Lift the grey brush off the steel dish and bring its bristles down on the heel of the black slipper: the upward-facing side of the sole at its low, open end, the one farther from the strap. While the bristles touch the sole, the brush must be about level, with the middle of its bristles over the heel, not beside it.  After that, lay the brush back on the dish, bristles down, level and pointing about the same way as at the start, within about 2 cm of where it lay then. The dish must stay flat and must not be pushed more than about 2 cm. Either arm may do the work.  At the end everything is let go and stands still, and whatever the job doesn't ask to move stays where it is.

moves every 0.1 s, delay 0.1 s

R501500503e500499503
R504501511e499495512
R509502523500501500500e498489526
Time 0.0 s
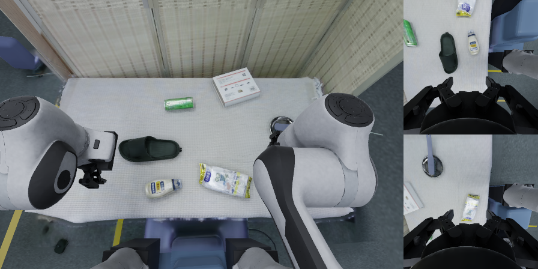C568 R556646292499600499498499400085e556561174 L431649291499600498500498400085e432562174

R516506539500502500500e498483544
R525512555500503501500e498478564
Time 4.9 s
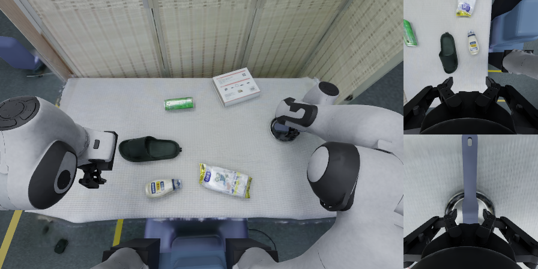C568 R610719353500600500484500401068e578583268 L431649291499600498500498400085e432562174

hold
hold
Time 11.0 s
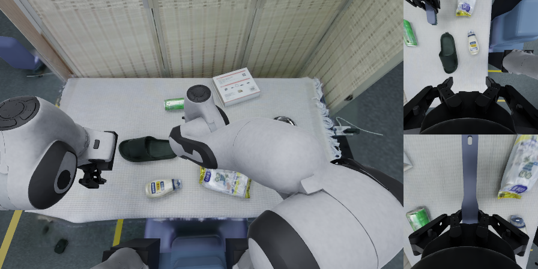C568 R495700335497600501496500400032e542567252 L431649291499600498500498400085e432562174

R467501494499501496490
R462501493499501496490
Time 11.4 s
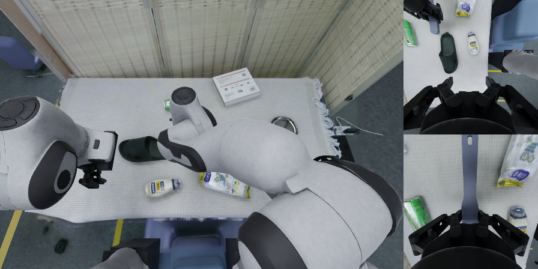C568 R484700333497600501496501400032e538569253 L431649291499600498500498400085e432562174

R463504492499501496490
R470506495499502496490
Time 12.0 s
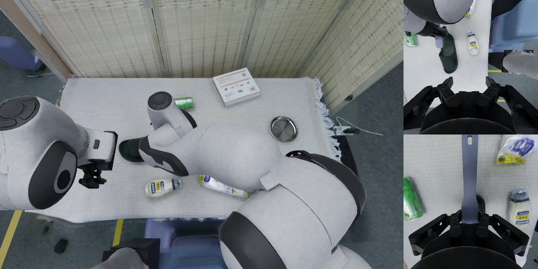C568 R470702331496600500497500400032e533573255 L431649291499600498500498400085e432562174

R495505498499501495490
R497506498499501496490
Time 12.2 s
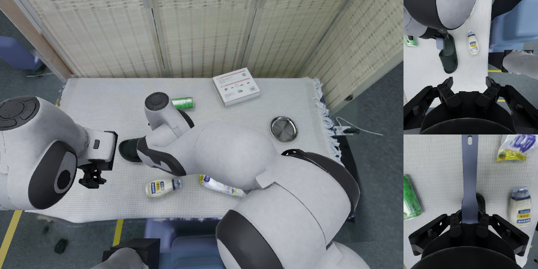C568 R468703331496600500497500400032e532574256 L431649291499600498500498400085e432562174

R498507498500502496490
R498508498500502496490
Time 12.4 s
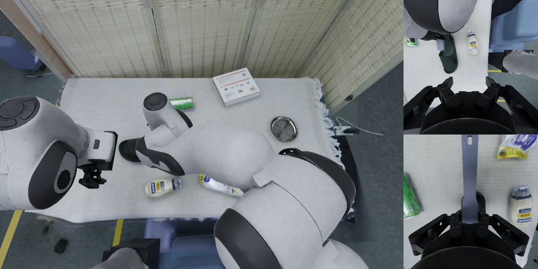C568 R467704331496600500497500400032e531574257 L431649291499600498500498400085e432562174

R498508498500501496490
R499506499500501496490
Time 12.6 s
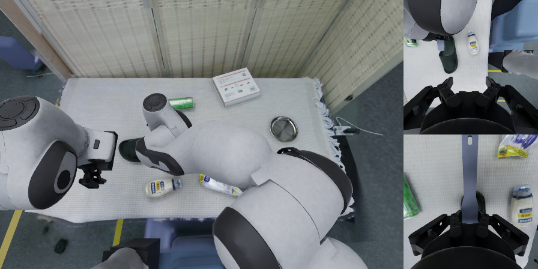C568 R467705330497600499497499400032e531575257 L431649291499600498500498400085e432562174

R500504500501501496490
R501502500501502496490
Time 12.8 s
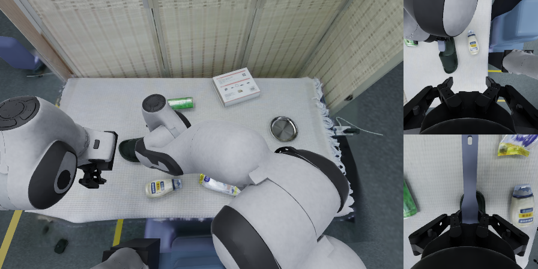C568 R466706330497600499497499400032e531575257 L431649291499600498500498400085e432562174

R502501500501502496490
R502500500501501496490
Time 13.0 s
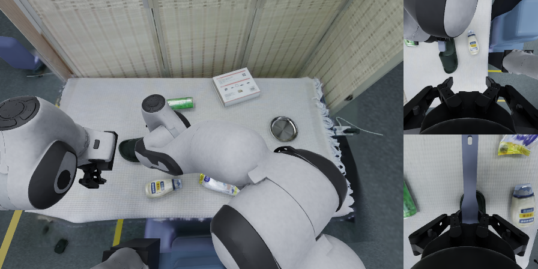C568 R466706330497600499497499400032e530575258 L431649291499600498500498400085e432562174

R503500500501501497490
R503500500500501497490
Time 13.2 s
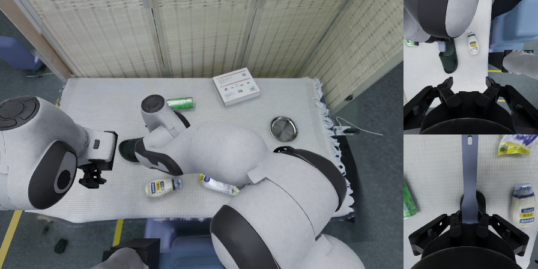C568 R466706330498600500496500400032e530576258 L431649291499600498500498400085e432562174

R503500499
R502500499
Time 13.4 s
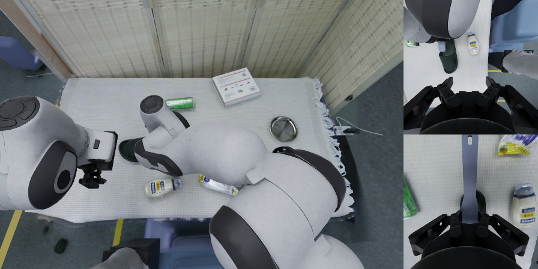C568 R466706330499600500496500400032e530576257 L431649291499600498500498400085e432562174

R501500500
hold
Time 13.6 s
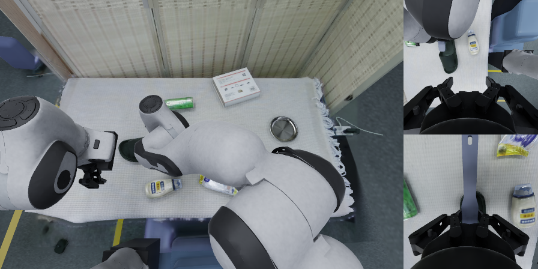C568 R467706330500600500495500400032e530576257 L431649291499600498500498400085e432562174

hold
hold
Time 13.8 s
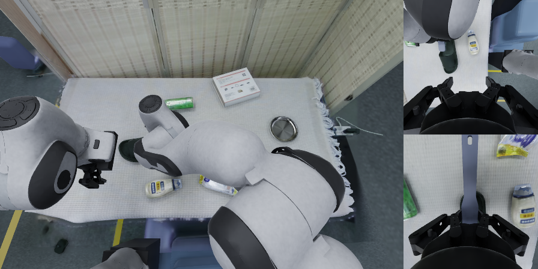C568 R467706330500600500495500400032e530576257 L431649291499600498500498400085e432562174

R503509496
R505516493
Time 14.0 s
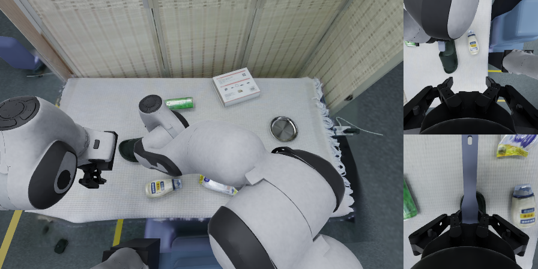C568 R467707330500600499495499400032e529576258 L431649291499600498500498400085e432562174

R505518492500499500490
R504520493
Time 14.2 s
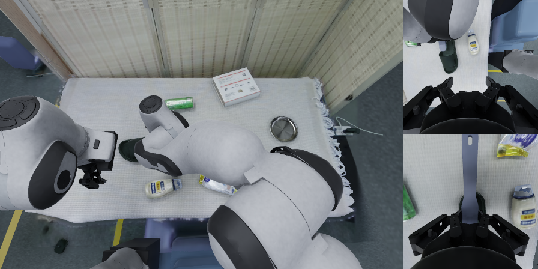C568 R468710329502600498496498400032e529577259 L431649291499600498500498400085e432562174

R502519495
R500517497502499502490
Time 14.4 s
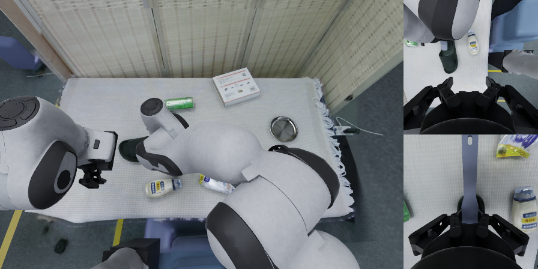C568 R468712328502600498496498400032e529578259 L431649291499600498500498400085e432562174

R500515498503500502490
R500513498503500502490
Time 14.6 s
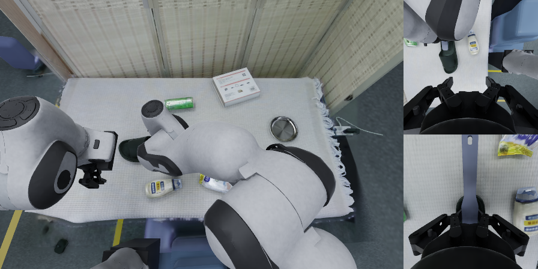C568 R469715328502600498496498400032e528579260 L431649291499600498500498400085e432562174

R500511498503500503490
R499510498502500503490
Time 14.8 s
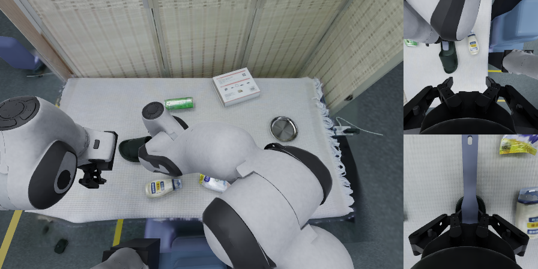C568 R469716328502600498496498400032e528579261 L431649291499600498500498400085e432562174

R499510499502500503490
R499508499
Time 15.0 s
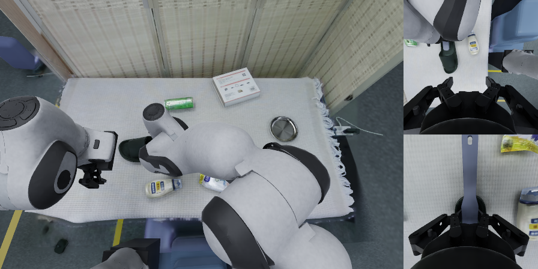C568 R469717328502600498496498400032e527580261 L431649291499600498500498400085e432562174

R499507499
R499506499
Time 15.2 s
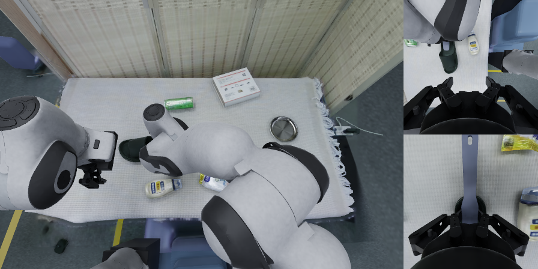C568 R468717328502600498496498400032e527580261 L431649291499600498500498400085e432562174

R499505499
R500504498
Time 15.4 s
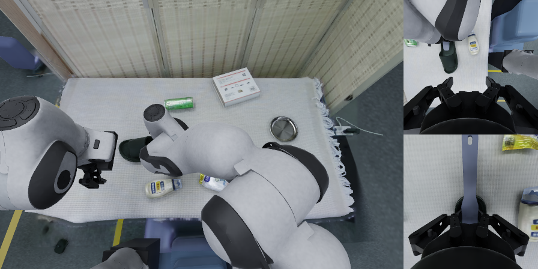C568 R468718328501600499496499400032e527580261 L431649291499600498500498400085e432562174

R500503498
R501503498
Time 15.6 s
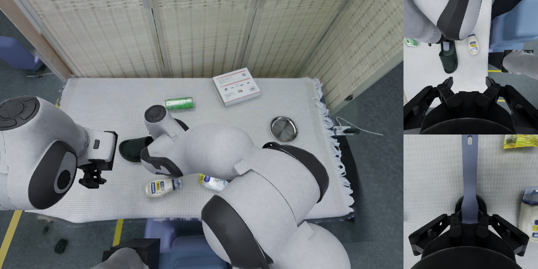C568 R468718328500600500496500400032e527580261 L431649291499600498500498400085e432562174

R501502498
R501502498
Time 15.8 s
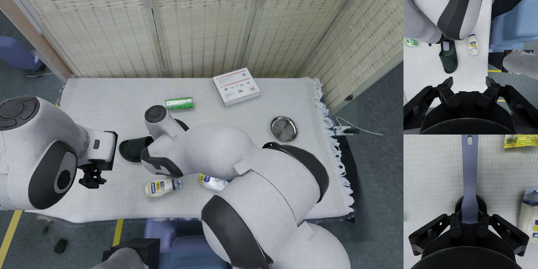C568 R468718328500600500496500400032e527580261 L431649291499600498500498400085e432562174

R501493498
R501484497
R506468498
R510452498
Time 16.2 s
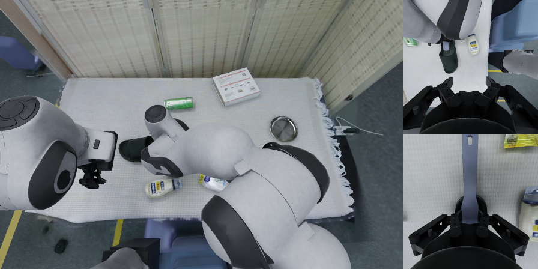C568 R468717329500600500496500400032e528579261 L431649291499600498500498400085e432562174

R525449499
R538452499
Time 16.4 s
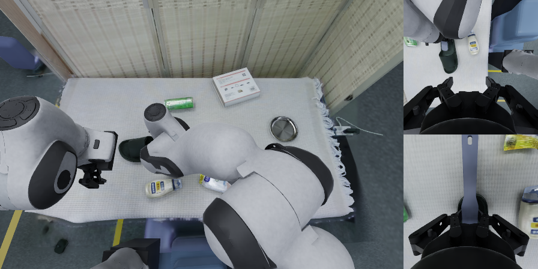C568 R470710331500600502496502400032e530576258 L431649291499600498500498400085e432562174

R549459497
R554471496497500499490
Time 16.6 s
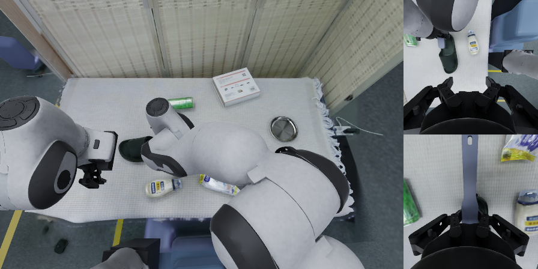C568 R476706333500600503495503400032e533573256 L431649291499600498500498400085e432562174

R555480495496500500490
R554485495496500500490
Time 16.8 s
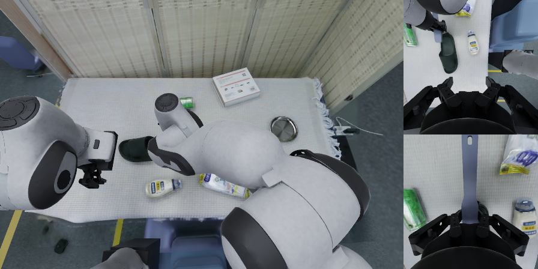C568 R482704334500600503495503400032e536571255 L431649291499600498500498400085e432562174

R539487493497499500490
R539488494
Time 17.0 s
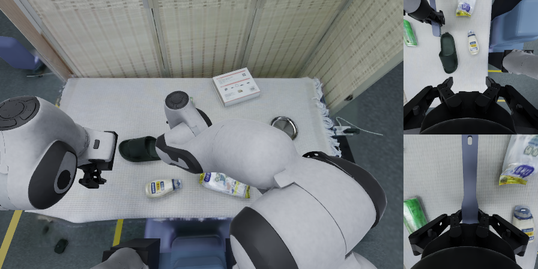C568 R490704334501600501494502400032e538570254 L431649291499600498500498400085e432562174

R539488495498499501490
R544488497
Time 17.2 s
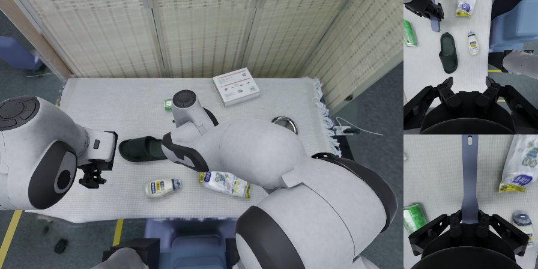C568 R494704335502600501494501400032e540569254 L431649291499600498500498400085e432562174

R536488498
R538488500
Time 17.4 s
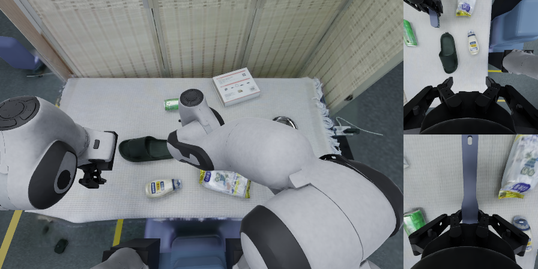C568 R501704335502600500494500400032e542569253 L431649291499600498500498400085e432562174

R539488500500500502490
R543489501
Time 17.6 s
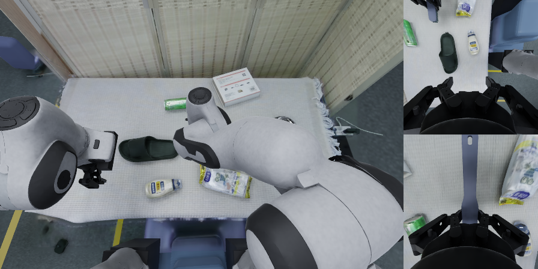C568 R508704337502600500493500400032e544568253 L431649291499600498500498400085e432562174

R534489499
R536489499
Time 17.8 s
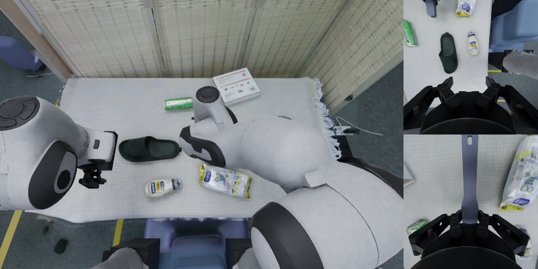C568 R513704337502600500493500400032e545568253 L431649291499600498500498400085e432562174

R537489500500500502490
R542489501
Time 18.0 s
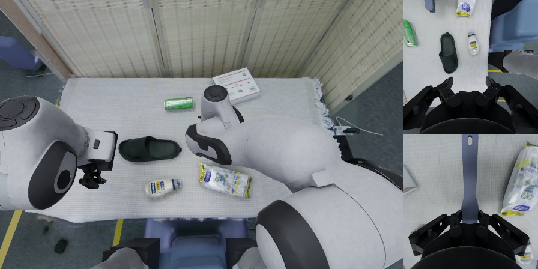C568 R519704338502600500492500400032e547567252 L431649291499600498500498400085e432562174

R533489500
R535490500
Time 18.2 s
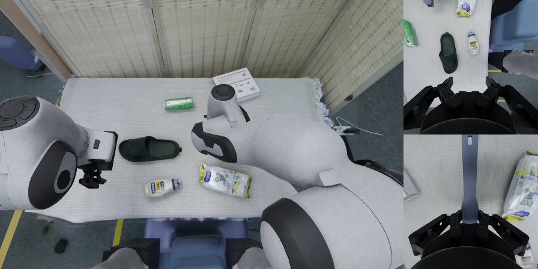C568 R524704339502600500492500400032e549567252 L431649291499600498500498400085e432562174

R537490500500500503490
R542490501
